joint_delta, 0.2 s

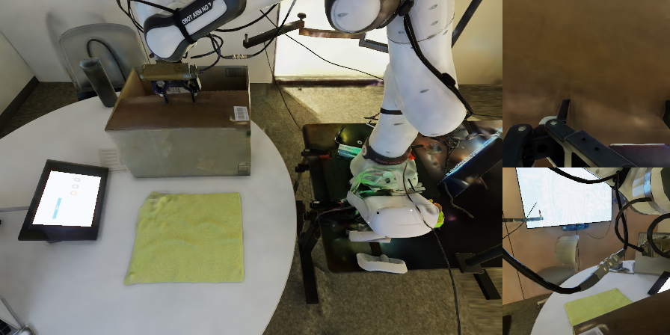R joints 6 29 -22 -93 12 119 67, 662 -145 268, -1 0 -100, 100 5 -1, 86. Camera 411 536 812, 1 -60 -80, -100 -2 0

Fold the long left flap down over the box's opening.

R497509501512501502498501
